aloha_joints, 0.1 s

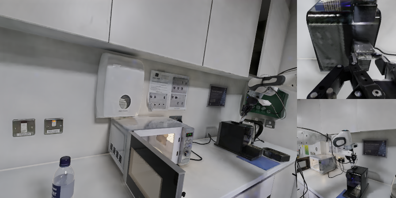R joints 23 -4 -57 -100 9 113 -40, 525 -318 326, 32 1 -95, -6 100 -1, 37. Camera -103 966 483, 85 -51 -10, -50 -86 12
[0.408, -0.071, -0.997, -1.754, 0.151, 1.973, -0.700, 0.43]

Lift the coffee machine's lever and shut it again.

[0.409, -0.044, -1.001, -1.750, 0.175, 1.969, -0.684, 0.00]
